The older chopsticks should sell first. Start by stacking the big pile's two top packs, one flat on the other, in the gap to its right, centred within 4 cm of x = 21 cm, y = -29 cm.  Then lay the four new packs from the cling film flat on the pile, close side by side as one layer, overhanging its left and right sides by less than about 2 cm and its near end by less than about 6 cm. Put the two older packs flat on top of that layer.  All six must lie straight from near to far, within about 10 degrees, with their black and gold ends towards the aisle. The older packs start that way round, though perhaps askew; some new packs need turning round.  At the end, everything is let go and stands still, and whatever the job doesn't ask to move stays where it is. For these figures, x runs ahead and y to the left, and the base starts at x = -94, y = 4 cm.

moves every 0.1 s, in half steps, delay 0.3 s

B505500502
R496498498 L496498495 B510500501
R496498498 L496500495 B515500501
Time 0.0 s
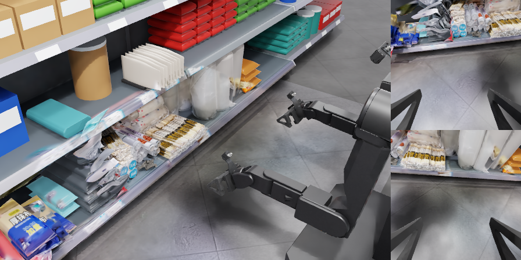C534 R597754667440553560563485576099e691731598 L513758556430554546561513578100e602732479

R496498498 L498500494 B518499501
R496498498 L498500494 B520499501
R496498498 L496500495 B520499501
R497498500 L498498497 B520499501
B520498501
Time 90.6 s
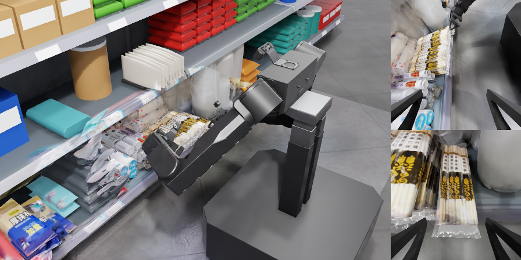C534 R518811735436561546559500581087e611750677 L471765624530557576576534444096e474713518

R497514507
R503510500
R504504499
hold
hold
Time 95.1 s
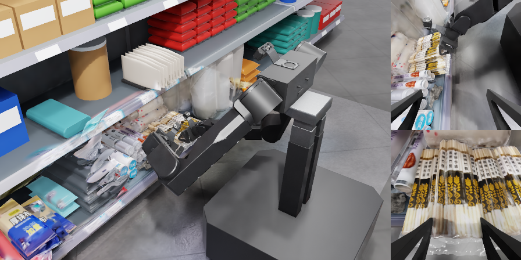C534 R479799688436561546559501581068e585757654 L471765624530557576576534444096e474713518

hold
R498500501500500500522
R498500501500500500522
R498500501500500500520
R502504499
R503506498
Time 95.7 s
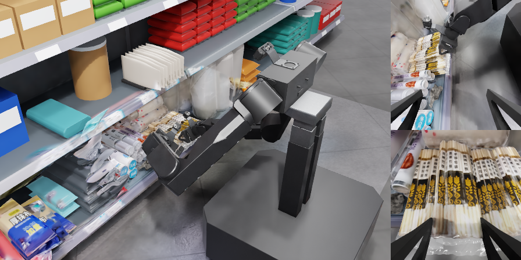C534 R479798689436561546559500581077e585757655 L471765624530557576576534444096e474713518

R503506498
R503506498
R503506498
R503504498
R513490493
R523476491
R537446486
R552434480
R565436508
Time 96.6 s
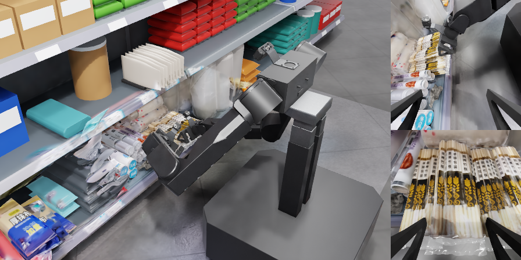C534 R480797689437562546559500581088e586757656 L471765624530557576576534444096e474713518

R570444538504498505500e577500535
R587474583e587492553
R597498603
R604522610
R601532609
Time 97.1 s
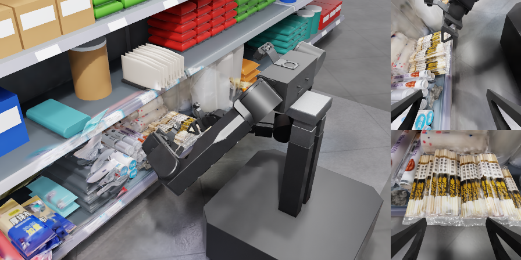C534 R495785694435562545557500582088e602757660 L471765624530557576576534444096e474713518

R597536607
R598546609498504494500
R582570589499504491500
R562588572500504493500
R527606537496502495500
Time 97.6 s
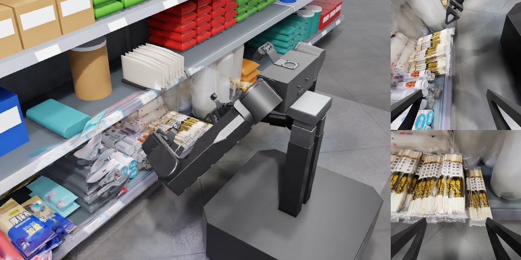C534 R514789718434560545557501582088e618752672 L471765624530557576576534444096e474713518

R506608523496502495500
R488576511
R485554496
R489530488
R490512493
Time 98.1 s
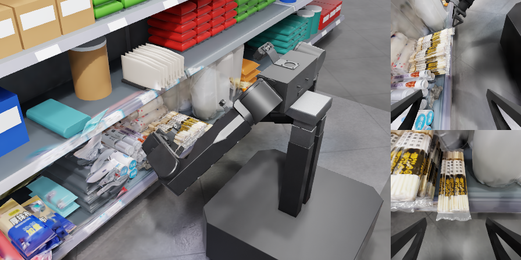C534 R526809733436561547558499581088e621749678 L471765624530557576576534444096e474713518

R485500493
R483496493
R484496492
R487498492
R491498494
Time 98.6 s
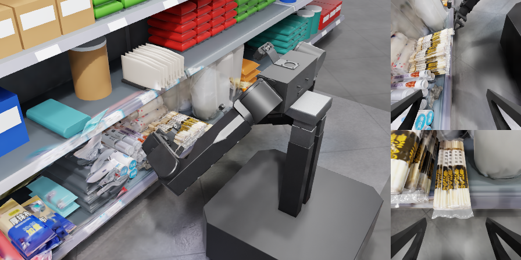C534 R526814733437563546559500581088e617749678 L471765624530557576576534444096e474713518

R494498499
R497498500
hold
hold
hold
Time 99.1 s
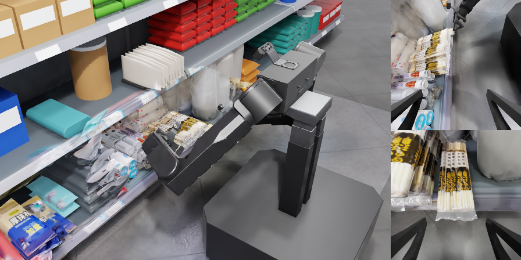C534 R524814732437562546558500581088e616750678 L471765624530557576576534444096e474713518

R494508505500502500500
R485514511
R476522515500504500500
R478528518
R483534517
R485534521
R491530519
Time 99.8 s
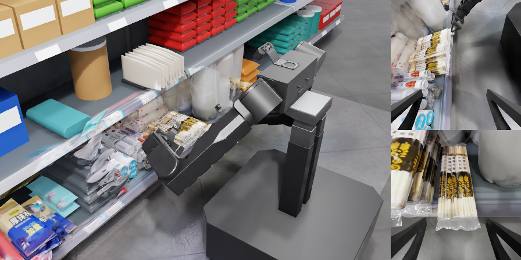C534 R520815734436561547559500581088e611749679 L471765624530557576576534444096e474713518

R492526513
R501520504
R506514501
R506508501
R506506501
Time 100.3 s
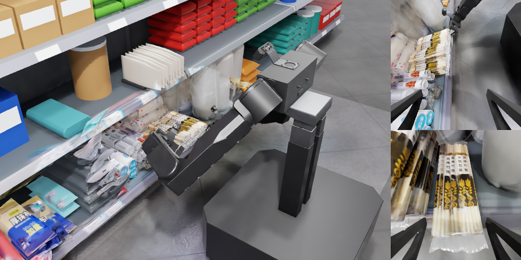C534 R515821738437561547560500580088e601748682 L471765624530557576576534444096e474713518

R506506501
hold
hold
hold
R501502502500500500460
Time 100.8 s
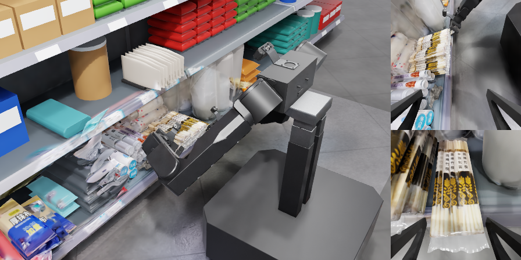C534 R515821738437562547560500580088e601748682 L471765624530557576576534444096e474713518

R501500502500500500460
R501500502500500500460
R498498501500500500460
R500500503500500500460
R498498501501500502460
hold
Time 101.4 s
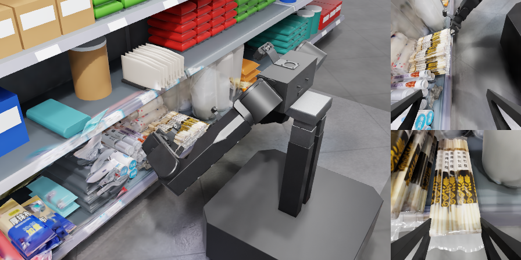C534 R516822738437562547560500580068e601748682 L471765624530557576576534444096e474713518

hold
R506482505
R513466511
R510416510
R517386507505504504490
R504358502508502511490
R486348495508500514490
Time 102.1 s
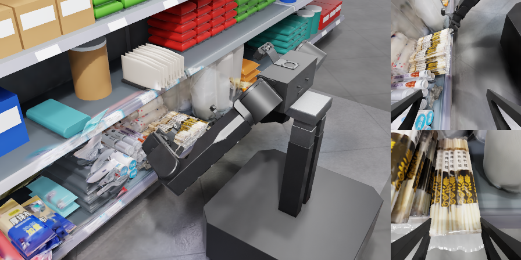C534 R515818738438564546559500581068e603748682 L471765624530557576576534444096e474713518

R474380477507500513490
R472418461506498508490
R453470421
R428498387498496504490
R407512358494490505490
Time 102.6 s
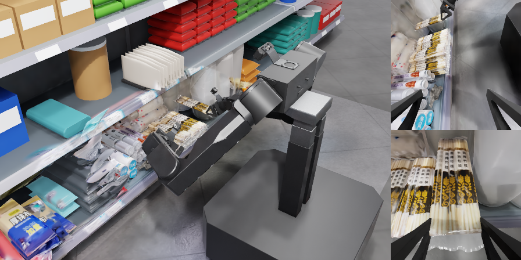C534 R515790737438560550562499579068e613749680 L471765624530557576576534444096e474713518

R411510364496490505490
R438512411498496501490e452522448
R455520438
R478538474496500498490
R490548500
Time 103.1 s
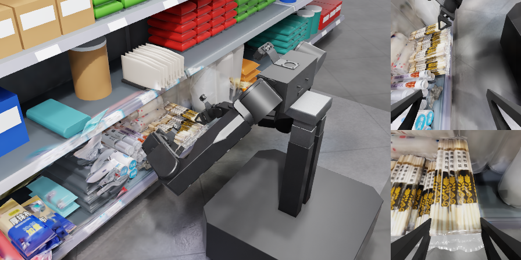C534 R496789711435559548558499581068e603754670 L471765624530557576576534444096e474713519

R495540511
R495532506
R494518499
R492504496
R495500496
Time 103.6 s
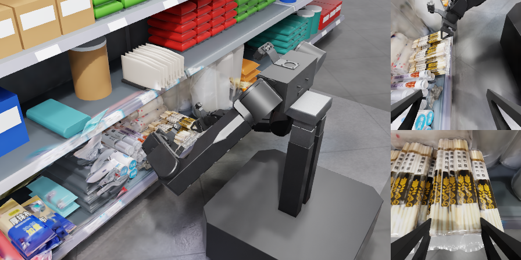C534 R495799709437561548559498581068e598755666 L471765624530557576576534444096e474713519

R495500496
R495500496
R496500498
R496500498
hold
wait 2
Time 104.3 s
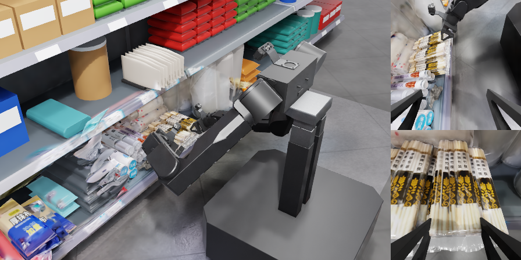C534 R494799708436561547559499581068e597755666 L471765624530557576576534444096e474713519

R500500500499500498519
R499500498499500498519
R498498501500500500518
hold
hold
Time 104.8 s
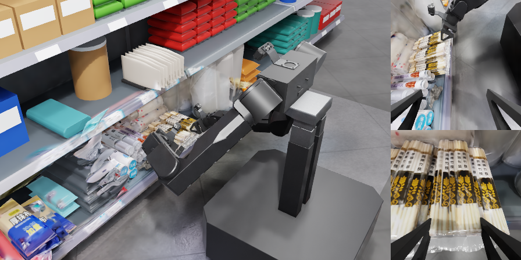C534 R493799708436561547559499581083e597755666 L471765624530557576576534444096e474713519

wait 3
R503502500
R514490495
R523476491
R547440483
R579428480
R593426492
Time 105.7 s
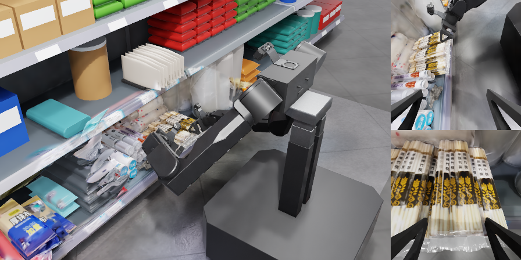C534 R493795707436561546559500581085e600755666 L471765624530557576576534444096e474713519

R586428502504500505500
R565448508
R546468506
R526490501
R518500502
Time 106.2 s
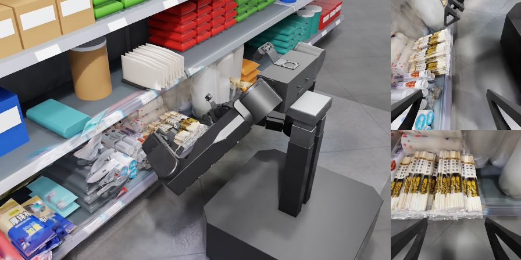C534 R508782704436561546558501581085e613756665 L471765624530557576576534444096e474713518

R515506504
R515508504
R511506502
R506504501
hold
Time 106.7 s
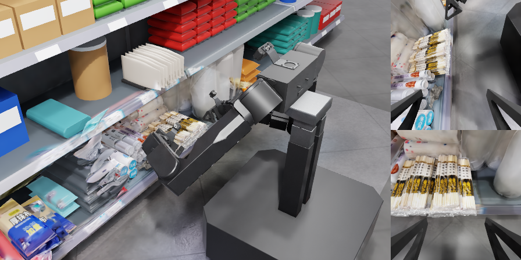C534 R512779705435561546558501581085e617755665 L471765624530557576576534444096e474713519

hold
hold
hold
hold
hold
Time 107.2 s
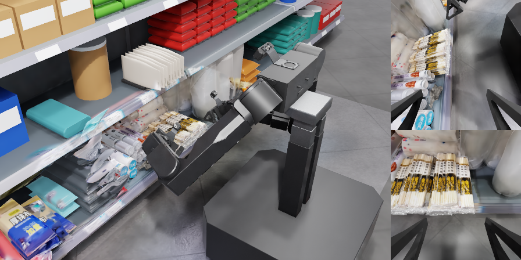C534 R512779705436561546559500581085e618755665 L471765624530557576576534444096e474713519

hold
hold
hold
hold
hold
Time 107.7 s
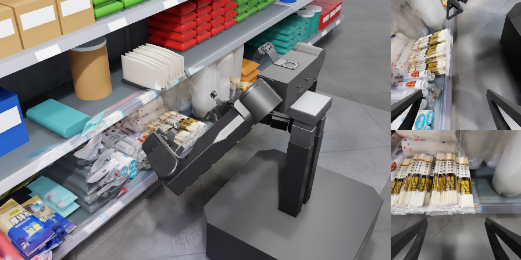C534 R513779705436561546559500581085e618755665 L471765624530557576576534444096e474713519

hold
hold
hold
hold
hold
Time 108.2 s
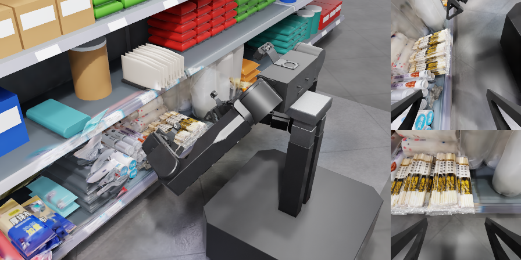C534 R513779705436561546559500581085e618755665 L471765624530557576576534444096e474713519

done
